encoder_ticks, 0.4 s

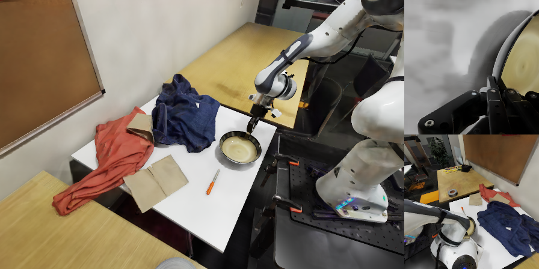R joints -82 38 31 -134 9 149 -48, 339 -257 52, 13 47 -87, 24 84 49, 4. Camera 408 506 719, 15 -71 -69, -96 -28 8
1114,2477,2401,519,2154,3747,1502,4

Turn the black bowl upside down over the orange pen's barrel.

1277,2230,2360,355,2065,3867,1726,0
